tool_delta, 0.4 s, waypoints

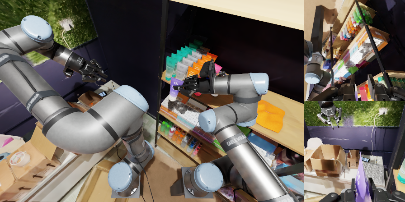R 120 434 437, -80 44 41, 46 0 89, 25. L -250 445 505, 73 68 2, 14 -18 97, 26. Camera 1097, 0 78 62, 100 0 0

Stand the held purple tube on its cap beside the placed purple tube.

R448549353468500516475 L502500500500500500499
